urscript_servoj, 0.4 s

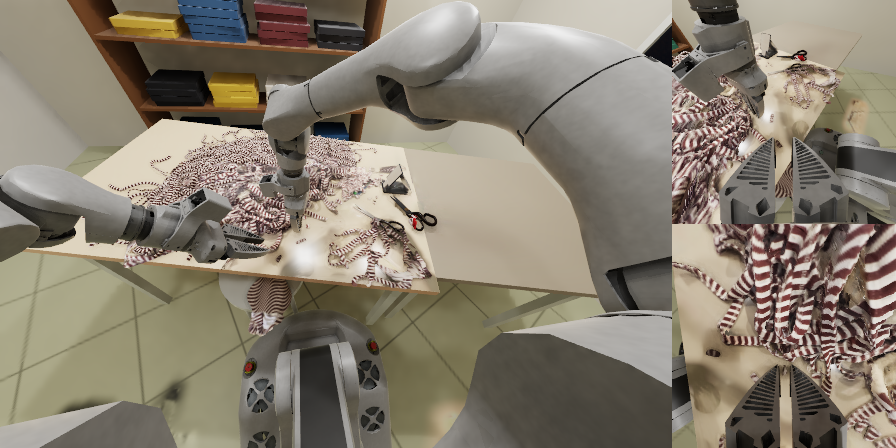R joints 51 5 -128 -65 89 -58 26, 500 28 15, 0 0 -100, 96 -27 0, 17. L joints 72 66 -20 -146 -42 60 -43, 359 123 125, 26 -59 -77, -91 -40 0, 30. Base. Head -10 51. Camera 47 13 592, 61 -16 -77, -15 -98 9
servoj([0.8825, 0.0880, -2.2333, -1.1424, 1.5579, -1.0064, 0.4467]) # right
rq_move(218) # right
servoj([1.2628, 1.1570, -0.3494, -2.5539, -0.7265, 1.0440, -0.7445]) # left
rq_move(192) # left
set_base([0.000, 0.000, 0.0000])
set_head([-0.1800, 0.8972])

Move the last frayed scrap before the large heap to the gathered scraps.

servoj([0.8840, 0.0790, -2.2280, -1.1558, 1.5695, -1.0102, 0.4236]) # right
rq_move(241) # right
rq_move(191) # left
set_base([0.000, 0.000, 0.0007])
